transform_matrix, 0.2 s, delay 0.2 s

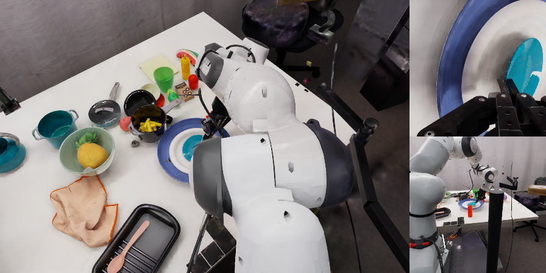R 554 -325 45, 0 50 -87, -2 87 50, 4. Camera 142 11 857, 43 -34 -83, -63 -78 -1
matrix: -1.000 -0.016 -0.005 0.554 -0.016 0.868 0.496 -0.325 -0.003 0.496 -0.868 0.045; gripper: 0.004

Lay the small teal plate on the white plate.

matrix: -1.000 0.004 -0.003 0.553 0.002 0.873 0.488 -0.322 0.005 0.488 -0.873 0.043; gripper: 0.015
